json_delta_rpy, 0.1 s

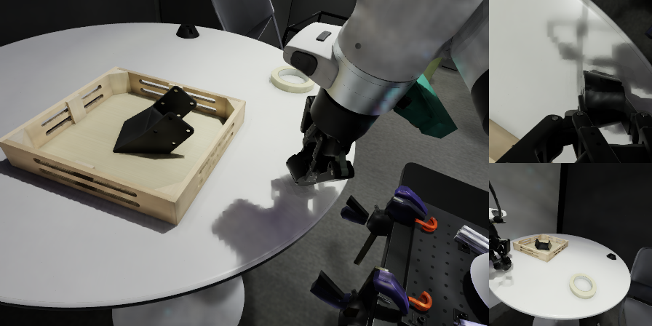R 386 62 50, 17 -20 -97, -60 76 -26, 36. Camera 339 423 366, 29 -67 -68, -88 -47 9

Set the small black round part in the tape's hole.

{"arm": {"position": {"x": 0.2, "y": 0.3, "z": 7.9}, "grip": 0.00}}
